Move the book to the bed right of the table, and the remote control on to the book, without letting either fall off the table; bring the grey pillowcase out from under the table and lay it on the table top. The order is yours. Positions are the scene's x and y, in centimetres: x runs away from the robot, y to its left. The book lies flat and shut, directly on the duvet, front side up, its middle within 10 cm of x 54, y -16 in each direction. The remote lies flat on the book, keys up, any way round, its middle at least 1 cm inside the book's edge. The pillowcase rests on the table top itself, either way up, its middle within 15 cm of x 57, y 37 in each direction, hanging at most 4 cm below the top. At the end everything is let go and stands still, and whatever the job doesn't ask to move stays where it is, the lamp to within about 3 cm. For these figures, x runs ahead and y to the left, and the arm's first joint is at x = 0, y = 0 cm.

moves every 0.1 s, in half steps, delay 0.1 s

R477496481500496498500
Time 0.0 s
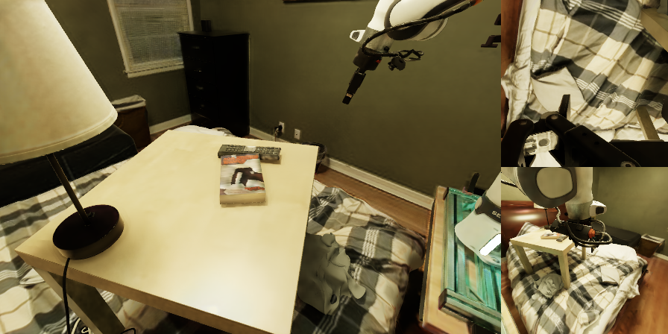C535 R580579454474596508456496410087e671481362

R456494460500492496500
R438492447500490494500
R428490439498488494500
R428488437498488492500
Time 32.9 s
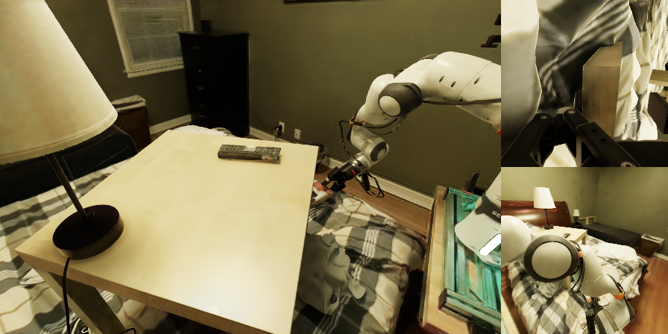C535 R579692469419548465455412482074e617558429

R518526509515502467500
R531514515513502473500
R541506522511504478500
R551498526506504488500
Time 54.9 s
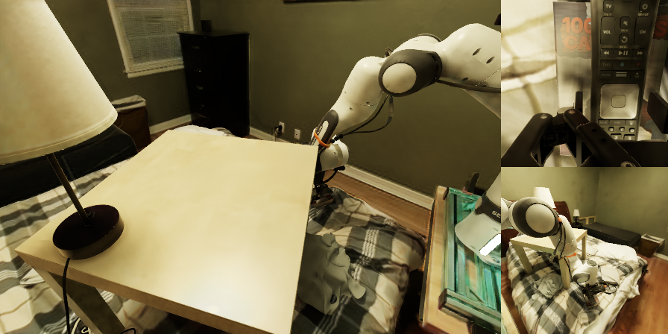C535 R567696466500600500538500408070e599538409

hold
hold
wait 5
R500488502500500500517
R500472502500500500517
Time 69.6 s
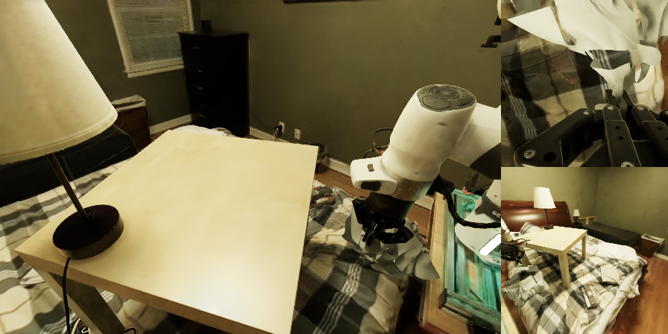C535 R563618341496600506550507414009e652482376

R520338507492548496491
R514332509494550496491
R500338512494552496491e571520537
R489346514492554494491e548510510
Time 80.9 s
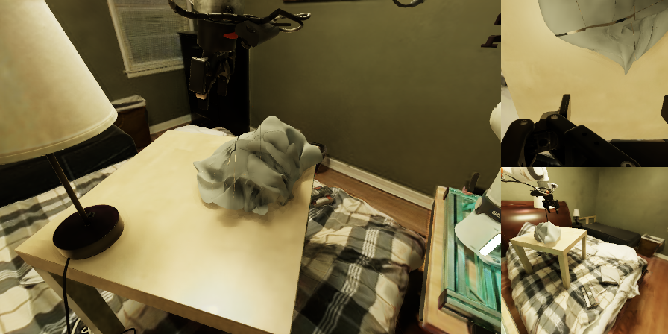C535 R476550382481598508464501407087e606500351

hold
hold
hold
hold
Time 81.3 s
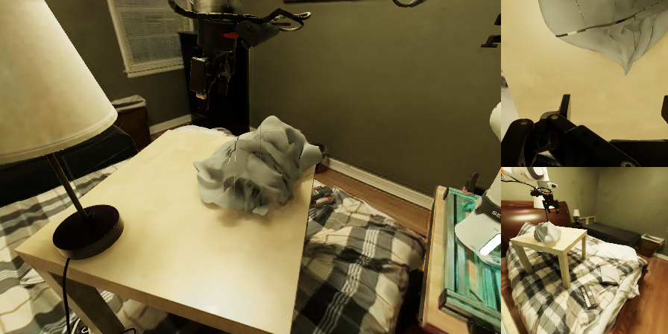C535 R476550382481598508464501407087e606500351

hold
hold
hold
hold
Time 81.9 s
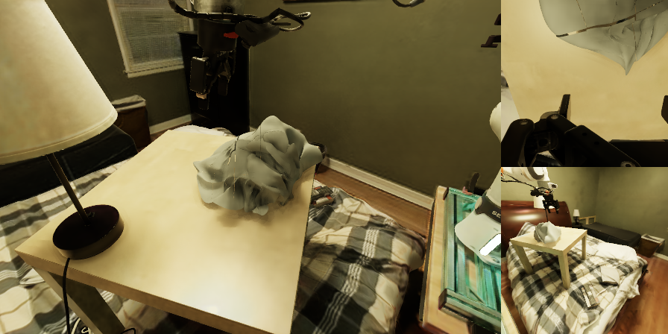C535 R476550382481598508464501407087e606500351

done
